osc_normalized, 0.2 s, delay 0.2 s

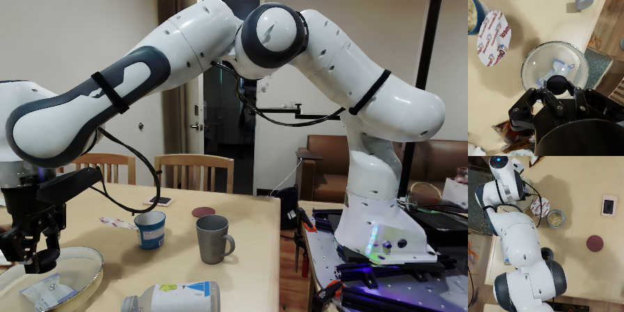R 703 251 95, 0 -1 -100, -18 98 -1, 55. Camera 255 610 416, 15 -96 -23, -99 -16 2

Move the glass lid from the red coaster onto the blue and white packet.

[-0.002, 0.002, -0.027, 0.000, 0.000, 0.000, 0.68]
